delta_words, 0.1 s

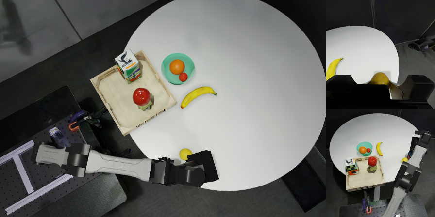R 149 960 13, 78 59 20, 25 0 -97, 52. Camera 1123, -1 97 24, 100 1 0

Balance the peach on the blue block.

R down 12 away 4 tipaway 0 close 5
